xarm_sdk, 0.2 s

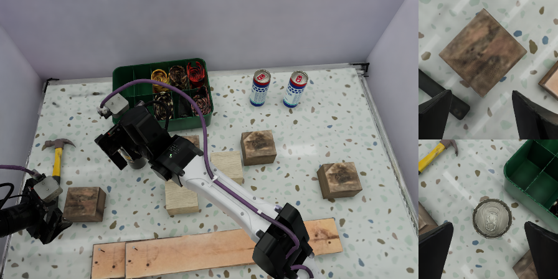R 420 222 174, 54 69 -49, 79 -62 0, 84. L 249 384 91, 53 -49 -70, -68 -73 -1, 71. Camera 49 -7 872, 47 2 -88, 2 -100 -1
right.set_servo_cartesian([419.5, 221.6, 174.0, -179.6, -60.8, 51.4])
right.set_gripper_position(842)
left.set_servo_cartesian([248.7, 384.1, 91.2, -179.4, -45.9, -43.3])
left.set_gripper_position(708)

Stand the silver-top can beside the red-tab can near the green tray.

right.set_servo_cartesian([431.1, 235.0, 120.4, -179.6, -60.6, 50.9])
right.set_gripper_position(849)
left.set_gripper_position(698)
